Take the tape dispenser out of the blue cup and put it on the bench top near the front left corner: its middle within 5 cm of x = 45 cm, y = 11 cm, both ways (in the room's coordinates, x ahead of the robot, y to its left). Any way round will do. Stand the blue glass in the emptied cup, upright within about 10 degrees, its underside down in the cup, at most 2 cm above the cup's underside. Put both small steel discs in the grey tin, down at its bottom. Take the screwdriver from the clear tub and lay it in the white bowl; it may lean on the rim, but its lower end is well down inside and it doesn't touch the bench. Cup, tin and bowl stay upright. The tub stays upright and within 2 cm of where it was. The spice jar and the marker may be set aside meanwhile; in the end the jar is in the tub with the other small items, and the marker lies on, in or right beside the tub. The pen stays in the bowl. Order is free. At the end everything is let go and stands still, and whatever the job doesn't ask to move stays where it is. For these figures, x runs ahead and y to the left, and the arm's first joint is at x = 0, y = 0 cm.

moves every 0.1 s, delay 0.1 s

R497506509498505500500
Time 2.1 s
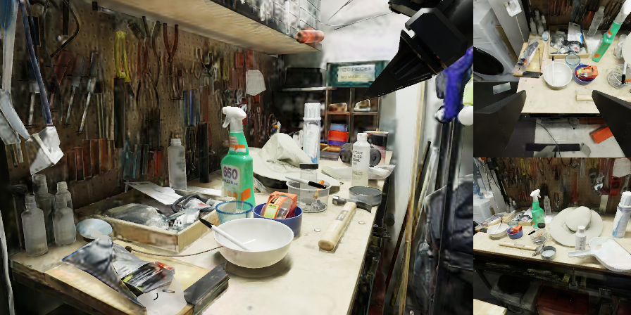C511 R546501360434566534546500589087

R494513518497510501500
R489523533495518502500
R486529542494523502500
R484534548492527502494
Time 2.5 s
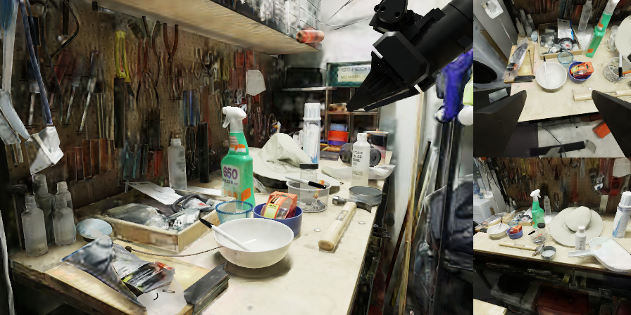C511 R543507369439567542560504580086

R483535550492528502494
R483535552492528503500
R483535551492528503500
R483534551492529503495
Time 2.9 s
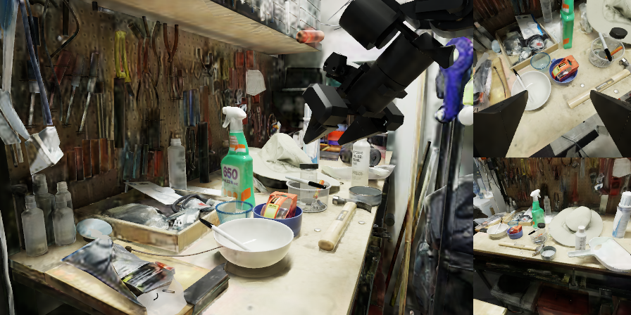C511 R537523389458572555586512550081

R484534551492529503500
R485532547493526503500
R486529543493524503500
R490521531495518502500
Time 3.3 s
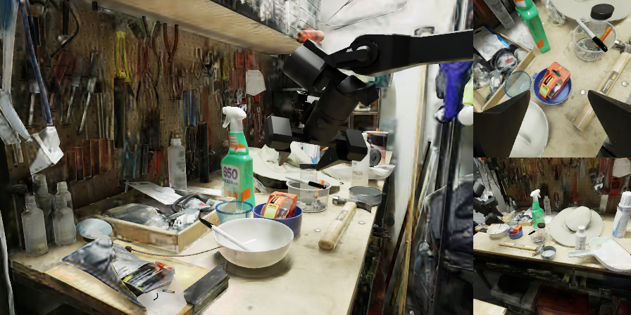C511 R531537408478577560598518513076

R493513521497512501500
R497505510499505500500
R499502503
hold
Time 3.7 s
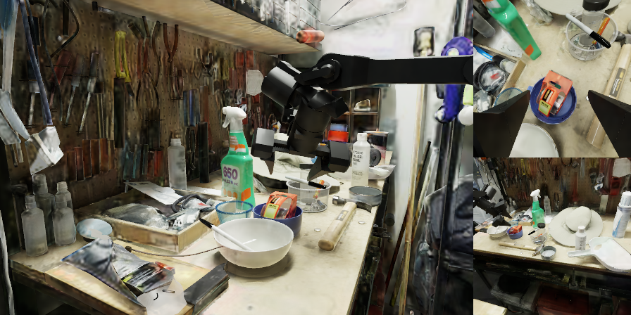C511 R529543415487579559598518497076

hold
hold
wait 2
R498511508500502501500
R497522515501503502500
